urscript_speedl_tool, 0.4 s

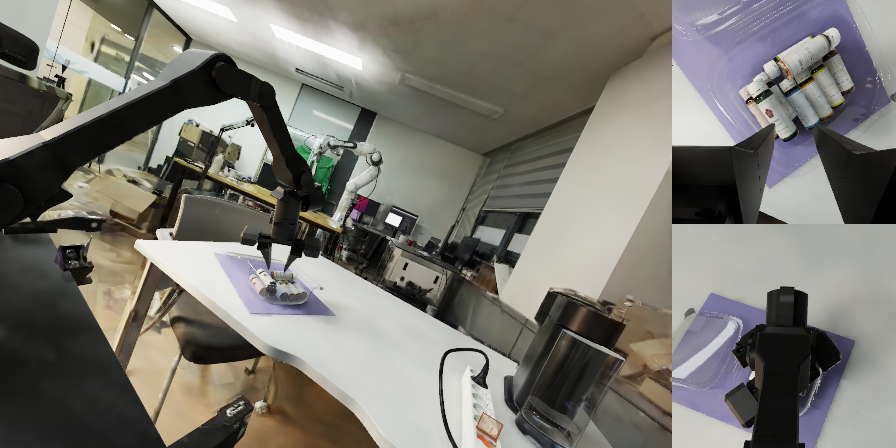R -67 220 671, 15 95 29, 98 -18 11, 35. Camera 305, 4 9 99, 92 -39 0

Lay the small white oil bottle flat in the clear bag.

speedl(in_tool([-0.048, -0.012, -0.015, 0.18, -0.17, -0.65]), a=5)
rq_move(148)
